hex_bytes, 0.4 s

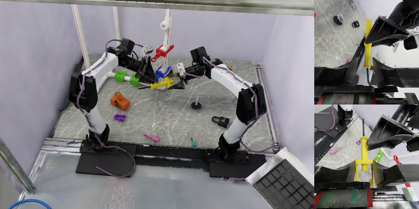R 45 894 958, -93 36 -7, -27 -54 80, 52. L -20 887 964, 91 39 -12, 29 -82 -49, 50. Camera 1165, -1 74 68, 100 1 0

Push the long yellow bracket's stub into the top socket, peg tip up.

7F67FC80A80980B7F8E188047F87FA7FB8047FC6D2
